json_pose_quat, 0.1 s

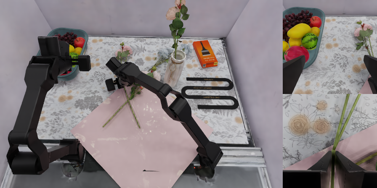R 380 115 37, 32 17 -93, 37 -93 -4, 3. L 358 311 267, 75 1 -66, 2 -100 0, 86. Camera -94 11 845, 46 0 -89, 3 -100 1
{"right": {"position": [0.380, 0.115, 0.037], "rotation": [0.057, -0.965, -0.182, -0.179], "gripper": 0.003}, "left": {"position": [0.358, 0.311, 0.267], "rotation": [0.005, -0.912, -0.006, -0.411], "gripper": 0.086}}

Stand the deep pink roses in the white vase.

{"right": {"position": [0.380, 0.116, 0.043], "gripper": 0.000}}
